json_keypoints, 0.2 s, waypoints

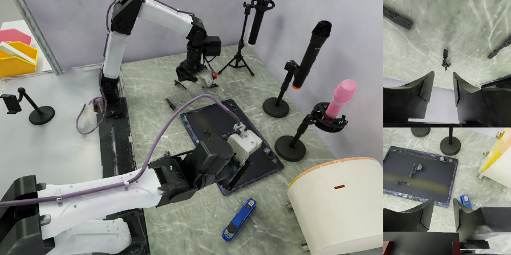R 326 -222 170, 82 31 -48, 34 -94 -3, 44. L 328 300 60, -7 8 -99, -83 -56 2, 41. Camera 118 -482 741, 19 59 -79, 96 -29 1
{"right": {"points": [227.3, -259.7, 227.8, 314.7, -192.1, 171.0, 336.6, -252.3, 169.3]}, "left": {"points": [337.3, 290.3, 179.3, 303.1, 282.6, 60.6, 353.8, 316.8, 59.5]}}

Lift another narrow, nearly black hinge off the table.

{"right": {"points": [227.3, -259.7, 227.9, 314.7, -192.1, 171.1, 336.7, -252.2, 169.4]}, "left": {"points": [328.3, 298.6, 168.1, 294.9, 291.8, 49.0, 346.2, 326.0, 48.7]}}
